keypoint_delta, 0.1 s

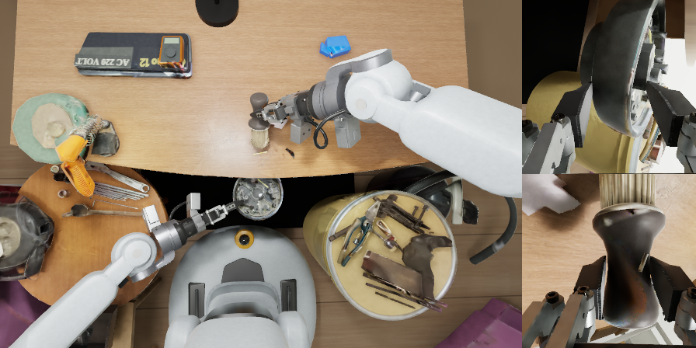R 26 624 195, -62 77 13, -70 -47 -54, 37. L -31 762 -34, 80 47 38, 42 -88 20, 47. Camera 871, 5 100 7, 100 -5 0

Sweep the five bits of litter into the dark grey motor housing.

R500500486476483479527518519 L500500500482539491519461509
